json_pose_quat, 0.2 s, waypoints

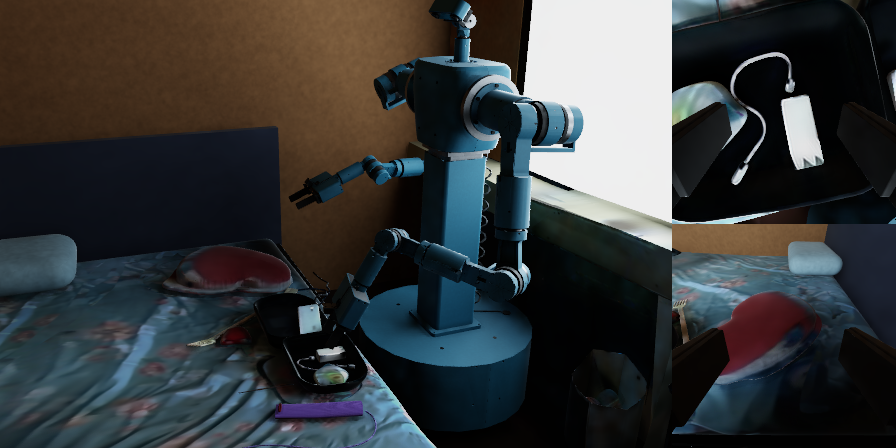R 375 -418 240, 92 1 -38, 1 -100 1, 72. L 492 259 93, 47 -12 -88, -22 -97 1, 71. Camera 988 1678 951, -32 -88 -34, -94 34 0
{"right": {"position": [0.375, -0.418, 0.240], "rotation": [0.001, 0.831, 0.008, 0.556], "gripper": 0.072}, "left": {"position": [0.492, 0.259, 0.093], "rotation": [0.035, 0.963, -0.107, 0.245], "gripper": 0.071}}

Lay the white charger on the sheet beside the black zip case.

{"left": {"position": [0.484, 0.242, 0.093], "rotation": [0.005, 0.972, -0.008, 0.235], "gripper": 0.072}}
